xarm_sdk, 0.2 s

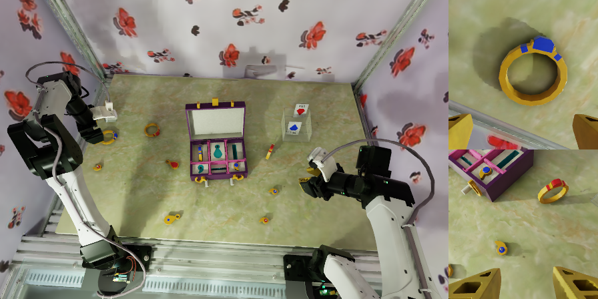R 241 -252 150, 44 54 -72, 77 -64 -1, 37. L 415 482 48, -3 1 -100, -86 -52 2, 77. Camera -21 -15 784, 47 2 -88, 6 -100 1
right.set_servo_cartesian([240.9, -251.9, 150.2, -179.5, -44.3, 49.8])
right.set_gripper_position(313)
left.set_servo_cartesian([414.8, 482.3, 47.9, 179.1, 1.4, -58.8])
left.set_gripper_position(650)

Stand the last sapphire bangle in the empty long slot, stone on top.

right.set_servo_cartesian([240.4, -251.5, 149.6, -179.1, -44.3, 49.4])
right.set_gripper_position(318)
left.set_servo_cartesian([414.5, 482.2, 46.5, 179.4, 1.4, -58.8])
left.set_gripper_position(659)
